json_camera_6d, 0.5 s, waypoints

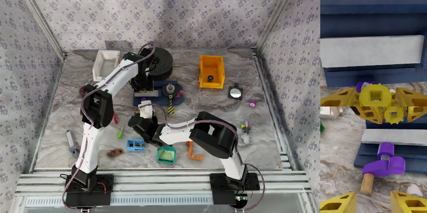R -80 28 994, -22 -51 83, 97 -13 18, 29. L -74 -77 1039, 10 41 91, 99 -6 -8, 32. Camera 947, -1 -49 -87
{"right": {"position": [-0.080, 0.028, 0.994], "rotation": [-0.016, -0.853, -0.522, 0.975, -0.130, 0.182], "gripper": 0.029}, "left": {"position": [-0.074, -0.077, 1.039], "rotation": [-0.022, -0.910, 0.415, 0.995, -0.062, -0.082], "gripper": 0.032}}

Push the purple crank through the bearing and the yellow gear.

{"right": {"position": [-0.088, 0.034, 1.006], "rotation": [-0.016, -0.857, -0.516, 0.990, -0.085, 0.110], "gripper": 0.029}, "left": {"position": [-0.079, -0.065, 1.053], "rotation": [-0.008, -0.895, 0.447, 1.000, -0.020, -0.024], "gripper": 0.020}}
